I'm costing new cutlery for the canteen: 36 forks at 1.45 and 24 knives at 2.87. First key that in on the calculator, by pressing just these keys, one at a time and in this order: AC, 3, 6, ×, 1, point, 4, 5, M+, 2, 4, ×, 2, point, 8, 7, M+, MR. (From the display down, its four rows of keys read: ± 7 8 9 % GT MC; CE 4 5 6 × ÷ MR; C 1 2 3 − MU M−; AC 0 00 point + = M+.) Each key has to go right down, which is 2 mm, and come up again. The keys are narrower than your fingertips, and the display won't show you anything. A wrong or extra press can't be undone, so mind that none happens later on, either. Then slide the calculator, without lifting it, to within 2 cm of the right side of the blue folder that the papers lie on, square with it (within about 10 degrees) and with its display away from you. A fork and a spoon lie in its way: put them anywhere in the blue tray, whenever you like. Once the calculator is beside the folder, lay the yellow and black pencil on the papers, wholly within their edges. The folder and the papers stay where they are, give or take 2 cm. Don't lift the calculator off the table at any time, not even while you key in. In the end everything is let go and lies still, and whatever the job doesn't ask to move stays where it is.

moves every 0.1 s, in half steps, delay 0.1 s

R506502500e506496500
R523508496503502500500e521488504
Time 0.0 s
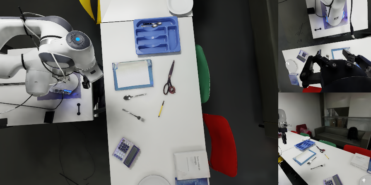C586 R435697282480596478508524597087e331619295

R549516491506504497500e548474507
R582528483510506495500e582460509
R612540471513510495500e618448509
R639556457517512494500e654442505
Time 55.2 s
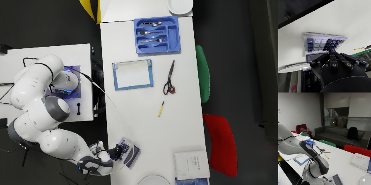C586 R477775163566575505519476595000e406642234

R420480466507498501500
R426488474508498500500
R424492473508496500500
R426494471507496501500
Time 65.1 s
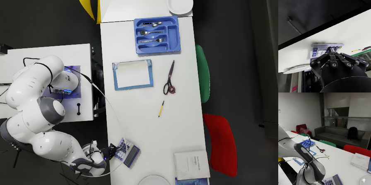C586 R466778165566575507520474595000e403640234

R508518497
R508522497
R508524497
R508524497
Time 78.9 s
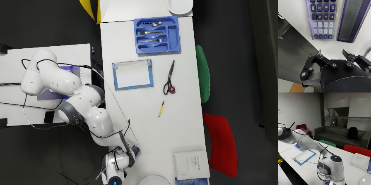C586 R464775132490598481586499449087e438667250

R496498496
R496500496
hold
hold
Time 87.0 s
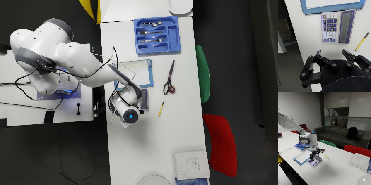C586 R491758235499600500600501504087e421625301

R490500510
R495496506
R499494501
R501492499
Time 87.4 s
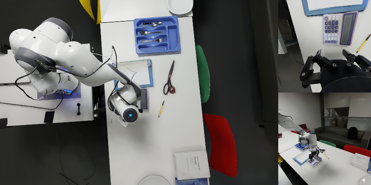C586 R490759237498600500600502505087e420625301

R501494499
R501496499
R501500499
hold
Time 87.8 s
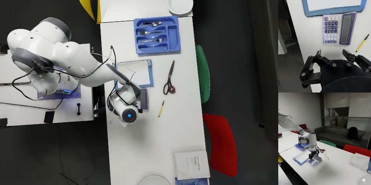C586 R490758236500600501600500505087e419624301

hold
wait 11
R530506498500506500500
R559508498500510500500
R588512500500518500500
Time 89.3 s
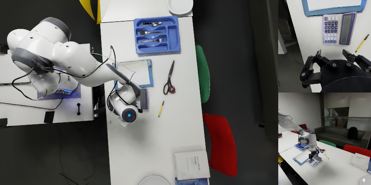C586 R492757236500600500600500505087e421625301

R605516502501524501500
R598518501503524503500
R599522500503526503500
R600524501504528504500
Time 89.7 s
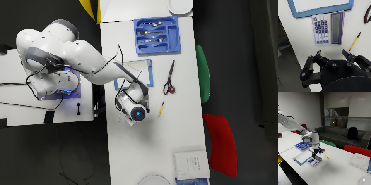C586 R505758237501600498600499497087e427631303

R592522501504528504500
R598524501504528504500
R602528502506530503500
R593528503506528503500
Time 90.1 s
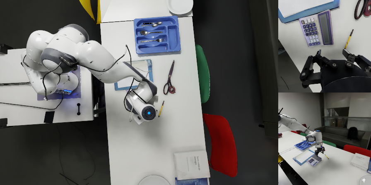C586 R518760237501600498599499485087e434639303

R596532503506526503500
R598536504506526503500
R594534506506524503500
R587536507506520503500
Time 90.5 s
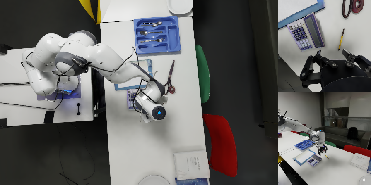C586 R530763237501600498597499475087e441648302

R575534508506514503500
R565532506506512503500
R555528508507510501500
R544522509507508501500
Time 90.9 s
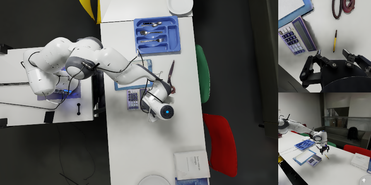C586 R539766237501600497596498471087e445656299

R537518510509508503500
R533516512509506503500
R530516512509506503500
R529516513509506503500
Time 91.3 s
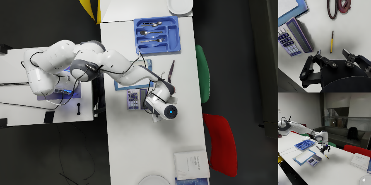C586 R543768236501600497596498471087e447660298

R526518513509506503500
R524518512509506503500
R519516512507506501500
R513512512507506501500
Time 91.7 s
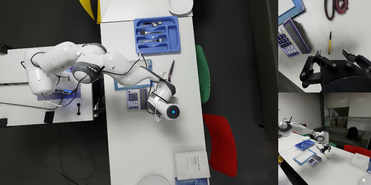C586 R545769236501600497596498471087e448662296

R509510514509506503500
R508508515509506503500
R506508514509506503500
R505508513509506503500
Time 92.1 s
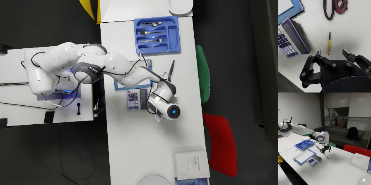C586 R546769237500600497596499471087e449664296

R505508510507506501500
R504506507506504500500
R502504504
hold
